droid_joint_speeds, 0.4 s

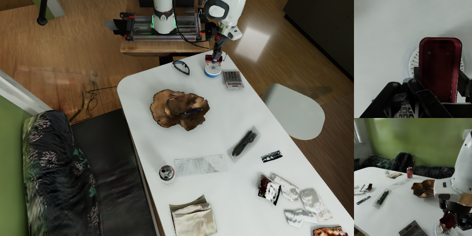R joints 13 11 29 -146 -42 152 -2, 327 290 105, 16 -17 -97, -98 11 -18, 50. Camera 1101 66 878, -45 1 -89, 1 100 0

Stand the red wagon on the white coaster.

[0.01, 0.06, -0.03, 0.03, -0.08, 0.01, 0.06, 0.89]
